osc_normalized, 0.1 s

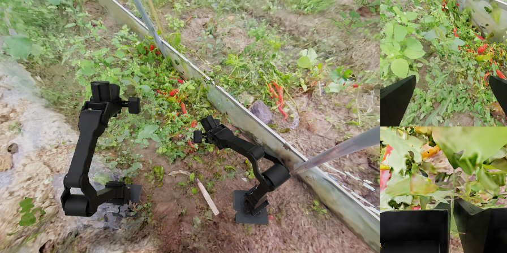R 320 -105 62, 47 7 -88, 5 -100 -5, 1. L 355 285 300, 76 -2 -64, -2 -100 1, 86. Camera -129 -19 996, 47 2 -88, 5 -100 0

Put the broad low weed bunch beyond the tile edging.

[-0.005, 0.006, 0.042, 0.000, 0.000, 0.000, 1.00, 0.000, 0.000, 0.000, 0.000, 0.000, 0.000, -1.00]
